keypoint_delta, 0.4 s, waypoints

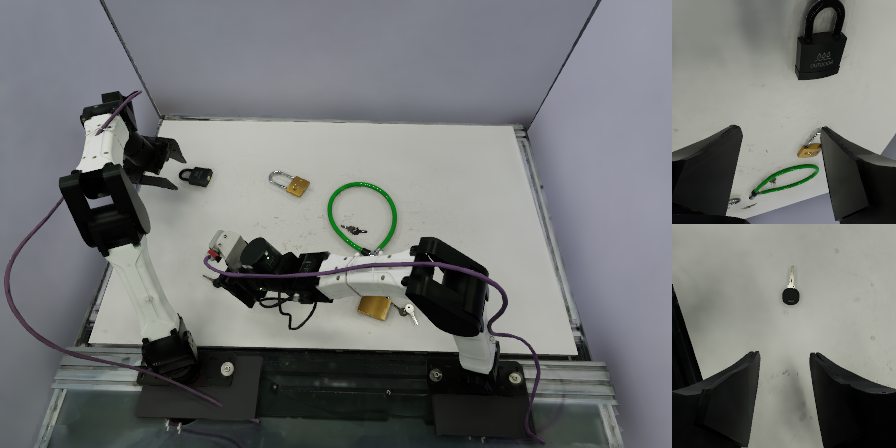R -217 817 362, -77 55 32, 38 -1 93, 42. L -418 811 658, 7 97 24, 19 -25 95, 72. Camera 925, 0 85 53, 100 1 0

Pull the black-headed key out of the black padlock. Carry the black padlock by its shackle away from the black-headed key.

done
